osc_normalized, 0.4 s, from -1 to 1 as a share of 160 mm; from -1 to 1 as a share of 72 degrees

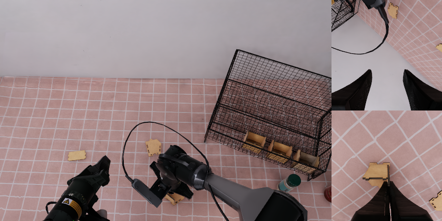R 230 -10 55, 0 -1 -100, 64 77 -1, 2. L 238 172 230, 83 -23 -51, -18 75 -64, 50. Camera 18 8 939, 47 0 -88, 0 -100 1

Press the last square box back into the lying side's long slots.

[0.001, 0.000, -0.003, 0.004, 0.006, 0.002, 1.00, 0.107, 0.132, -0.197, -0.291, 0.175, 0.401, 0.02]
